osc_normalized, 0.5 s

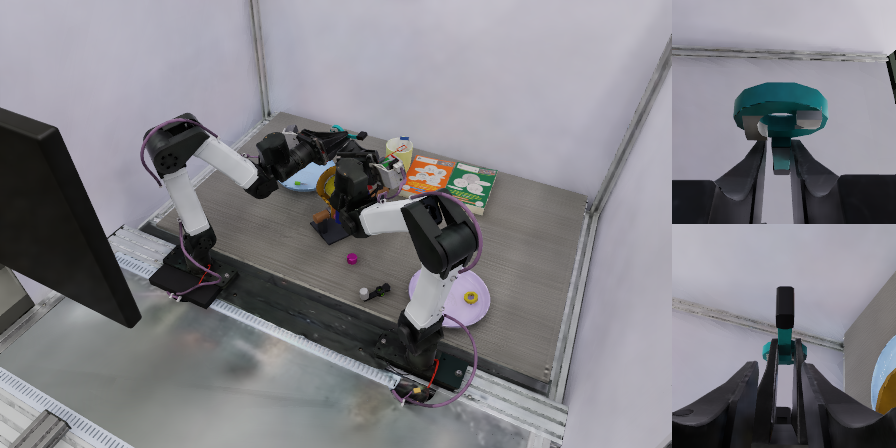R 299 3 303, 99 11 11, 13 -26 -96, 25. L 352 64 289, 90 -38 21, -11 26 96, 10. Camera -623 -412 1006, 65 33 -69, 45 -89 0

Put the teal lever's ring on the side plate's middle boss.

[0.131, 0.012, 0.019, 0.007, 0.006, 0.003, 0.45, 0.000, 0.000, 0.000, 0.000, 0.000, 0.000, 1.00]
